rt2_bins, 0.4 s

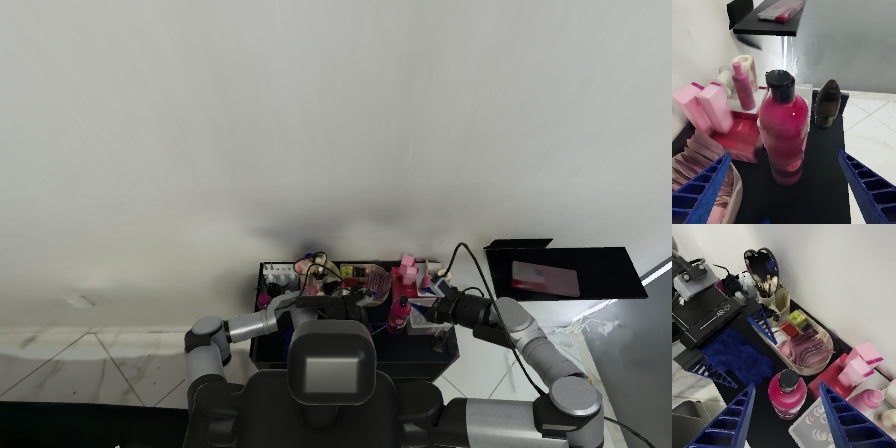R 353 -285 326, 51 65 -57, 79 -62 0, 58. L 361 -187 208, 20 -91 -38, -98 -21 -1, 100. Camera -113 -26 1412, 56 -1 -83, 0 -100 1

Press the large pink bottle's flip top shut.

1 128 128 128 128 128 128 108 128 128 128 128 128 128 9
